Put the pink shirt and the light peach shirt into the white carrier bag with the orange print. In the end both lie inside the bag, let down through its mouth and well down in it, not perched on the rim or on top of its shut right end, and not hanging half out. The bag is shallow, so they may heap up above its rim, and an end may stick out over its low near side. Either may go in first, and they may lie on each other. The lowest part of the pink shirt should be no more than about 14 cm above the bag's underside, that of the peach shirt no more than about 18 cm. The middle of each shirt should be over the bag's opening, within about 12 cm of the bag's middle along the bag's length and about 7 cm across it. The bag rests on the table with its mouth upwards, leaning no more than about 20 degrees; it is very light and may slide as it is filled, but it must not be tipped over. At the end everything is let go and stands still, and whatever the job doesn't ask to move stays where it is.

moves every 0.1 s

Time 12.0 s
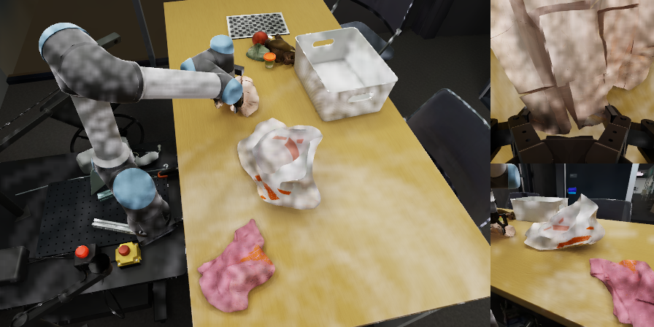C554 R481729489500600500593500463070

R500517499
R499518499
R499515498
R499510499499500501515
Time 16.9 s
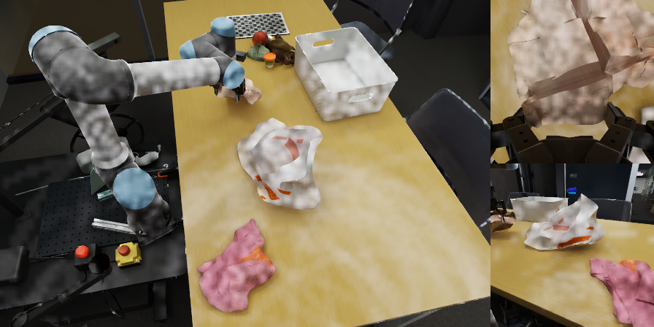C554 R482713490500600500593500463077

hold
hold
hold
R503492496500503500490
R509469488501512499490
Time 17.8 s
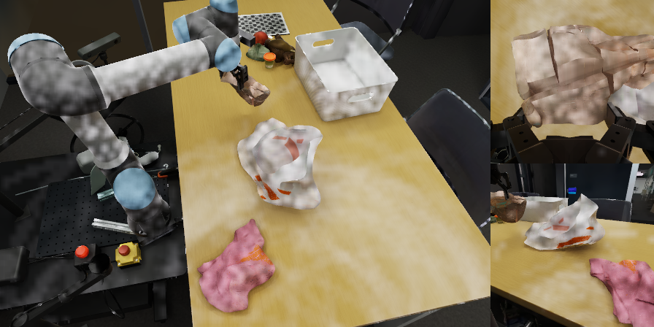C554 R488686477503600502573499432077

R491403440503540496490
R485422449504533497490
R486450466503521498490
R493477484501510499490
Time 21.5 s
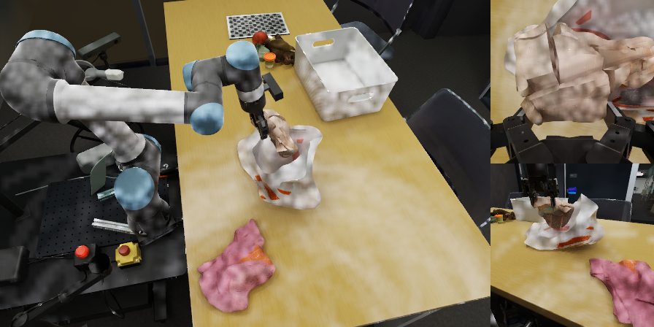C554 R510692429517598507536500407077

R494515498501500497490
R494514497501500497490
R496514498501500496490
R497514498501500497490
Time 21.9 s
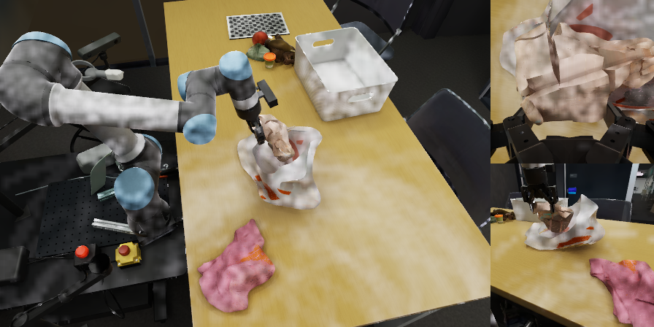C554 R509697428521597508536500407077

R498515499501500497490
R497515499501500497490
R498516499501500497490
R498516498501500497490
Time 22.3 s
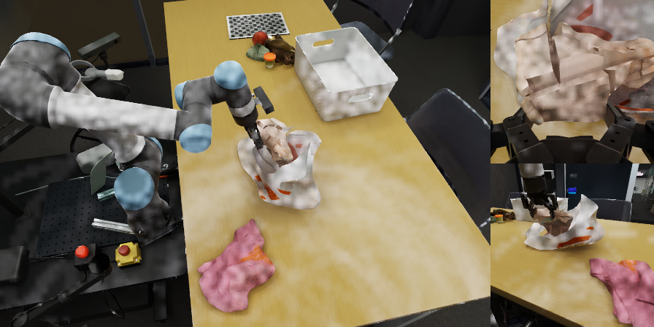C554 R508702428524597509536500407077

R498514498
R498514499501500497490
R498514499501500497490
R498516499502500497490
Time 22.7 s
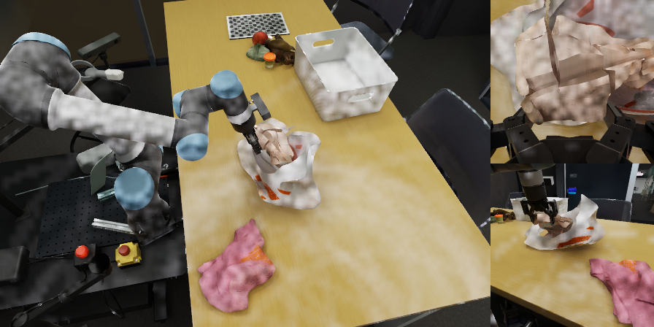C554 R507709427528596511536500407077

R497515498501500497490
R498515499501500497490
R498515499501500497490
R498514499501500497490
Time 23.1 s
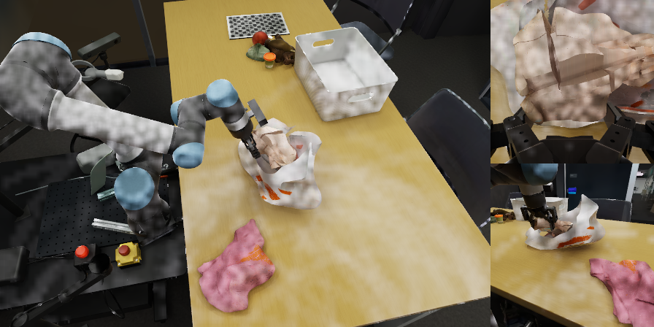C554 R506714427531594512536500407077

R498509498501500498514
R499504499500500499509
R501500499500500500509
R500500500500500500507
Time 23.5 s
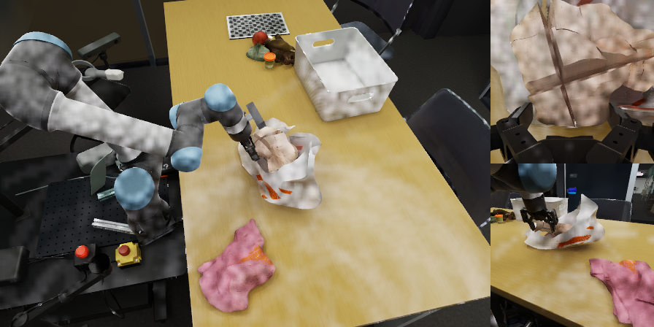C554 R506716427532594513537500407085

hold
hold
hold
hold
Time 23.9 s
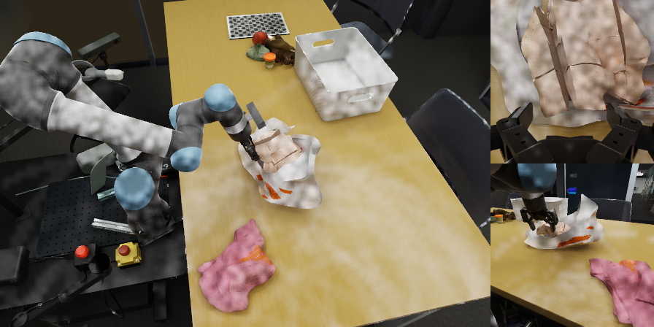C554 R506716427532594513537500407085

hold
hold
hold
R496498498
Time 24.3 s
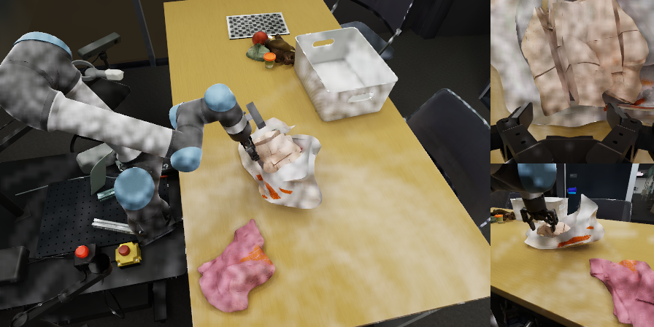C554 R506716427532594513536500407085

R492497497
R490496496
R490497496
R491498497
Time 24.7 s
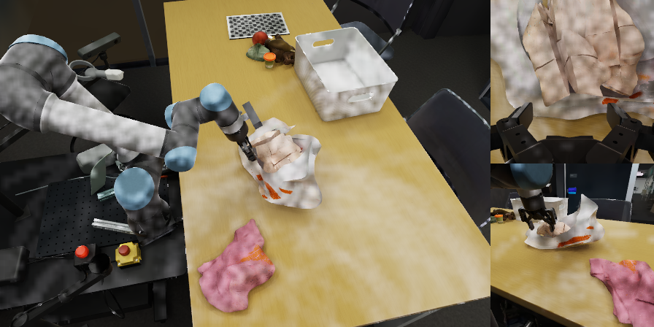C554 R503714425532594513536500407085

R492499498
R493495499
R492491499
R491487499
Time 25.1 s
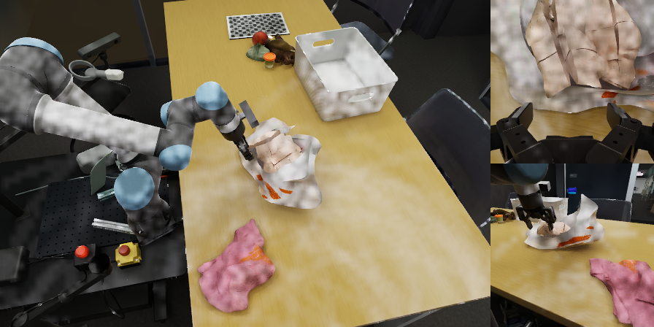C554 R500712425532594513536500407085

R492485499
R494487499
R497492499
R499497500
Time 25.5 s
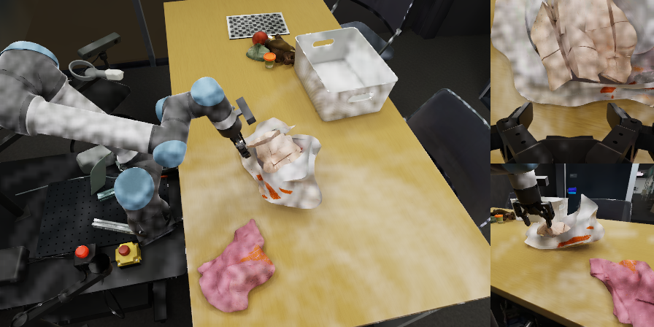C554 R498708424532594513536500407085

hold
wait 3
R496496493501506501500
R486490475503519503500
R471482456505536504500
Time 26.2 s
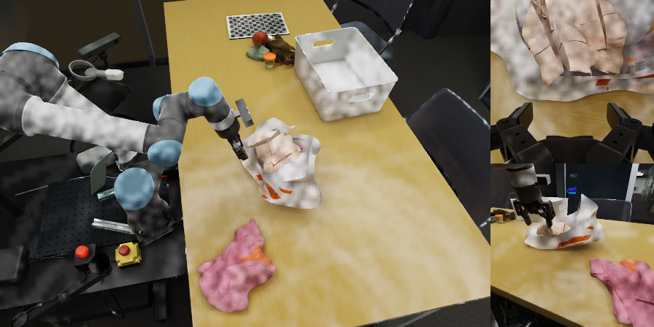C554 R495706419531594510523503403085

R459480448506546505500
R455485455506546504500
R466493470505534503500
R483498486502517501500
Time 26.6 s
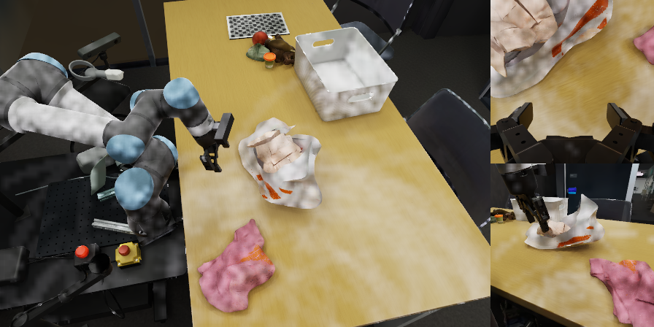C554 R482701405530595501474510404085

R495501496501505501500
hold
hold
hold
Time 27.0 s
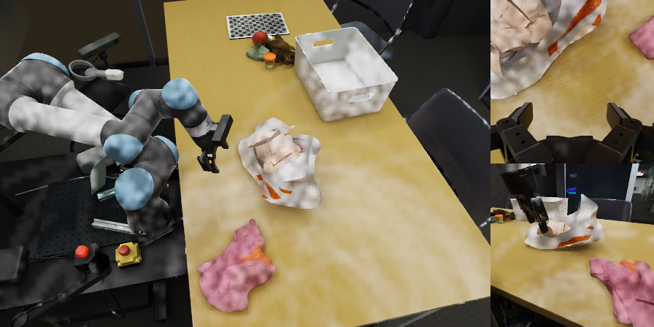C554 R481701405530595501472510404085

hold
R501500498
R504500494501505501500
R509499487502512502500
R514499479504520503500
R518498470505525503500
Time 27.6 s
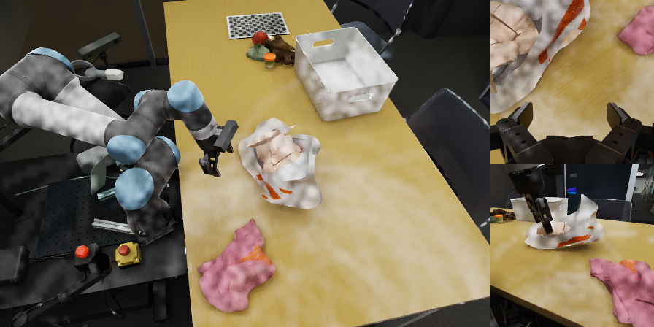C554 R484701401528596500461511409085

R520499462506530504500
R521499456506535505500
R522500450506539505500
R521501444506542505500
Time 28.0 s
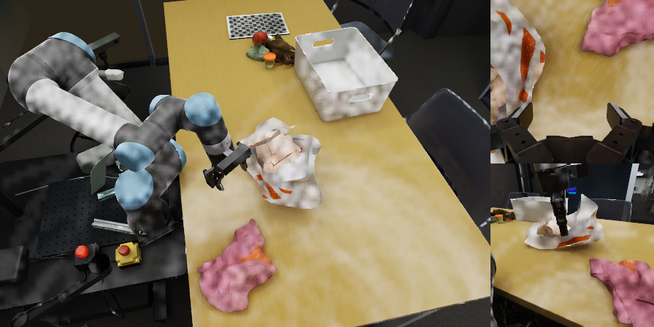C554 R491701386521598497427514433085

R519503439507544505500
R515504435507545505500
R512506433506545505500
R508508432505544505500
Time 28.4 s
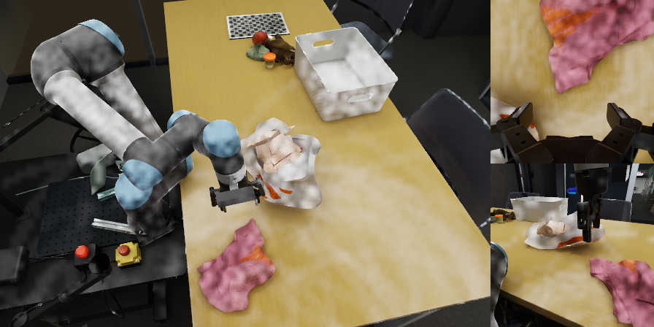C554 R497703361512599496401511490085

R504510433505543505500
R500511435505542504500
R497511439504539504500
R495511444504535504500
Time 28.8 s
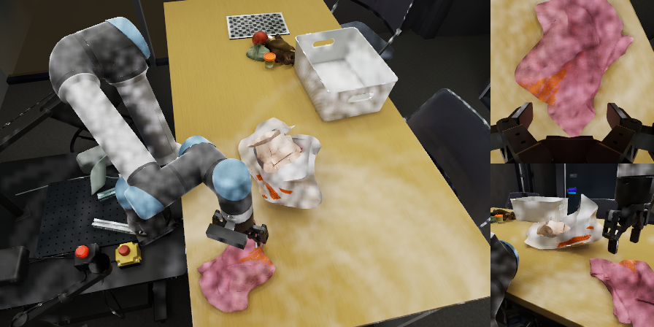C554 R497707339504600498408505540085

R493511451503530504500
R493510460502525503500
R493507470501518502500
R496504481501511501500
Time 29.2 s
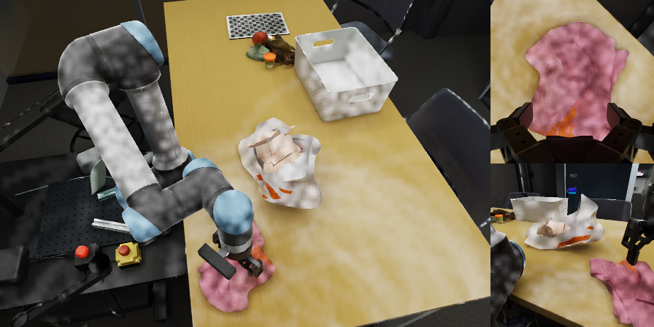C554 R494711326500600500423500564085

R498501490500505500500
R500500497
hold
hold
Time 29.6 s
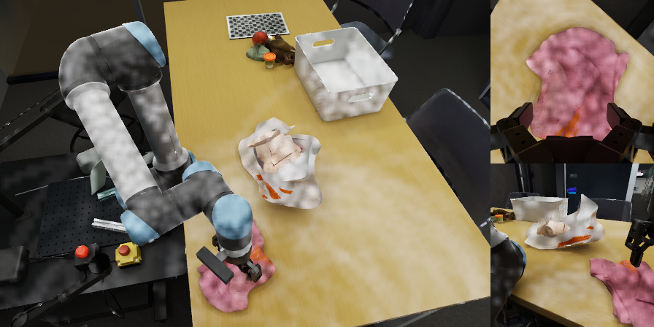C554 R494711324500600500425500566085

hold
R500506497
R500511495
R499516494500501500500
R499516495500502500500
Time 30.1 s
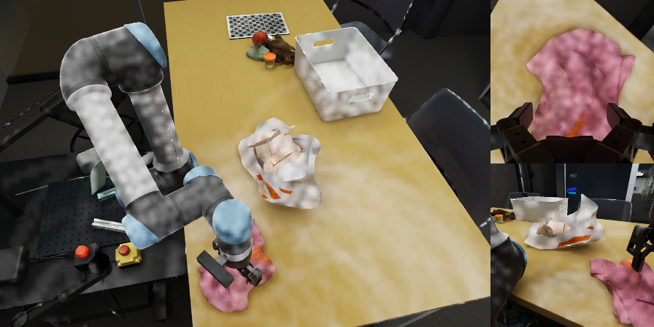C554 R494714323500600500426500567085

R499513496
R500514498
R499515500
R499519501
